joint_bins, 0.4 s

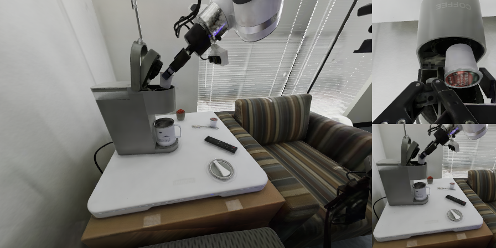R joints -46 50 62 -105 -8 165 -54, 759 173 320, 46 58 -67, -78 62 0, 49. Camera 393 409 375, 65 -57 -50, -67 -75 -2

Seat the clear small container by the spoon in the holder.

144 125 113 137 128 122 134 23
